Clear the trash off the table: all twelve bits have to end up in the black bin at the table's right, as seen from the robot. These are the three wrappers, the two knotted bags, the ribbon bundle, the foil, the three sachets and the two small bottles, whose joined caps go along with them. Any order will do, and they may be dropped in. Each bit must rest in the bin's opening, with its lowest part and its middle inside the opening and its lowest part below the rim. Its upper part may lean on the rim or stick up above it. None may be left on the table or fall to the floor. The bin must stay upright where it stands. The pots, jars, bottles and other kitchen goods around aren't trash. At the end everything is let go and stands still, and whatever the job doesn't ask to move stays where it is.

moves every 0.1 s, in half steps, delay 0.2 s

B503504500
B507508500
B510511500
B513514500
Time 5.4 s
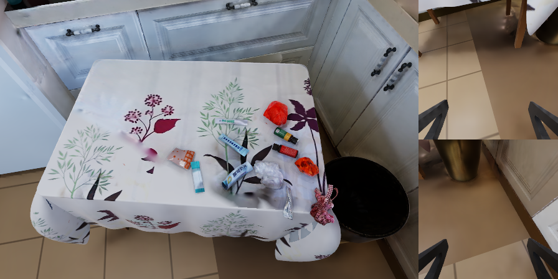C558 R638748199516556581599488489099e633721082 L510744212503553585599512489099e489721096

B514515500
B514515500
B514515500
B514515500
B514515500
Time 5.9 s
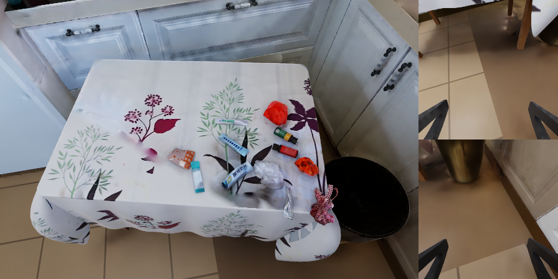C558 R635748203516556581599488489099e630721086 L506744216503553585599512489099e486721100

B514515500
B514515500
B514515500
B514515500
B514515500
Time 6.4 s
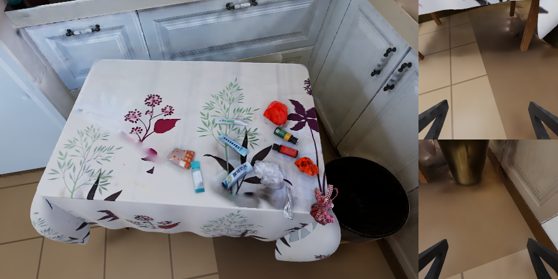C558 R631748207516556581599488489099e626721090 L502744221503553585599512489099e482721105

B514515500
B514515500
B514515500
B514516500
B515516500
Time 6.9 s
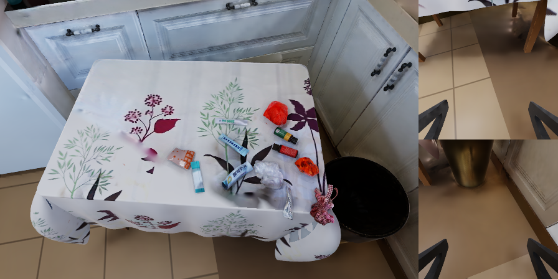C558 R627748212516556581599488489099e622721095 L498744225503553585599512489099e478721109

B515516500
B515515500
B514515500
B514515500
B514515500
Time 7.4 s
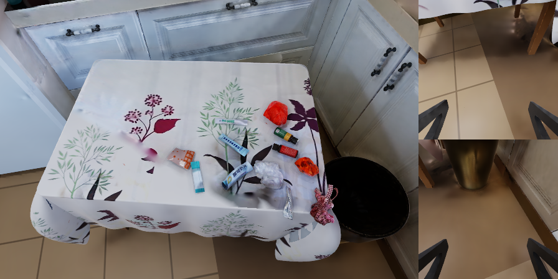C558 R623748217516556581599488489099e618721100 L494744230503553585599512489099e473721114

B514515500
B514515500
B514515500
B514515500
B514515500
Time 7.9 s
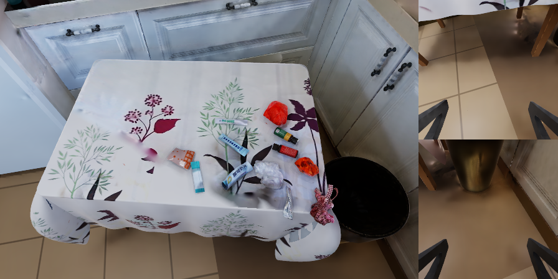C558 R619748221516556581599488489099e614721104 L490744235503553585599512489099e469721119

B514515500
B514515500
B514515500
B515515500
B515515500
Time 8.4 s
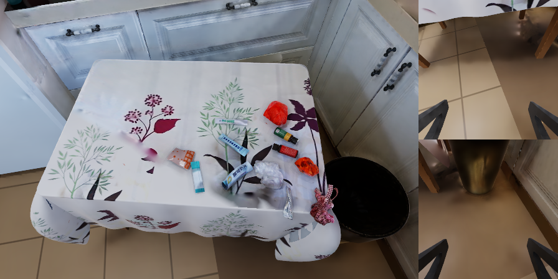C558 R615748226516556581599488489099e610721109 L486744239503553585599512489099e465721123

B515516500
B514516500
B514516500
B514515500
B514515500
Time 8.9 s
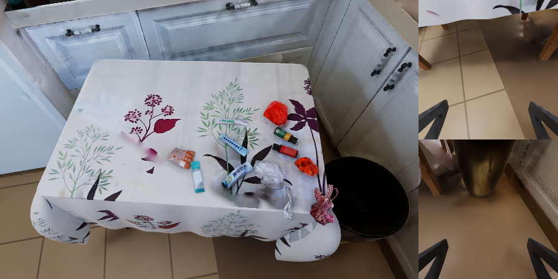C558 R610748231516556581599488489099e606721114 L482744244503553585599512489099e461721128

B514515500
B514515500
B514515500
B514515500
B514515500
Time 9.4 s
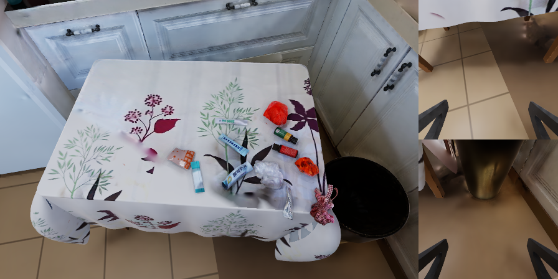C558 R606748235516556581599488489099e602721118 L478744249503553585599512489099e457721132

B514515500
B514515500
B515515500
B515515500
B515515500
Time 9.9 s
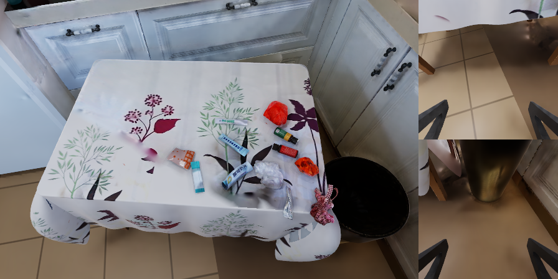C558 R602748240516556581599488489099e598721123 L474744253503553585599512489099e453721137

B511512500
B507508500
B504505500
hold
hold
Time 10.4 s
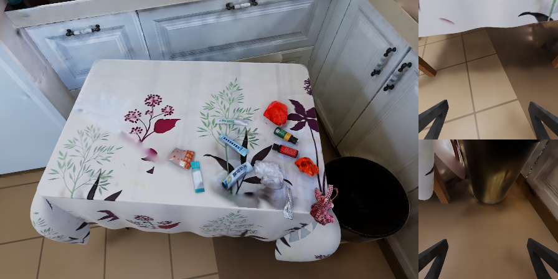C558 R599748244516556581599488489099e594721127 L470744257503553585599512489099e450721141

hold
hold
R492456499492492499481 L493454491500510498500
R484414498484486498481 L486410483500522496500
R487366507493482495492 L468366485510524499500
R484354516495480494500 L462364484510522499500
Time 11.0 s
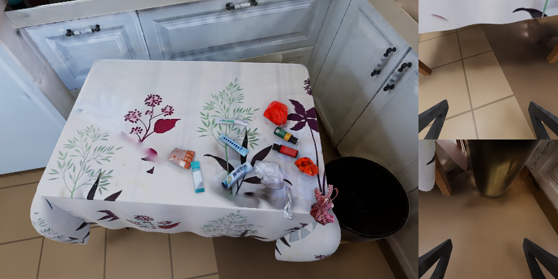C558 R597747241513564576599488493084e595720128 L472742256509556582598509483099e447720141

R479358514493480495500 L476374478508524497500
R479366512494480497500 L476374478508524499500
R479368510491480495500 L472372481508524499500
R483372508491482495500 L474366485510524499500
R481370510493482495500 L475362489512524499500
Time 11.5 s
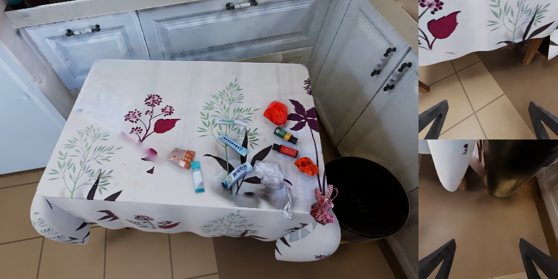C558 R593719241502576566599487512080e606714139 L466714250531555578592504461099e429713142

R481374506491482495500e692332589 L477366488510524499500
R490376503489480489500e725264591 L474372487508524501500
R513382493485478473500 L474372485510524501500
R492382499488478483500 L474374485508522499500
R465394496485476493500e543312562 L476376482508522499500
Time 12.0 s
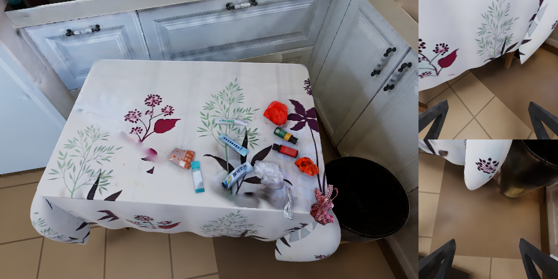C558 R588690242493584554595491528080e634683160 L461685245551551569580501440099e413700148

R484392498485482490500e529314543 L476376484508524499500e427402528
R500384502487486489500 L474382485506522499500e424388520
R492392503485484494500 L468390487502520504500
R495398507485486494500 L474392487502524500500
R499390510485490493500e478338500 L475390489504522498500e453388515
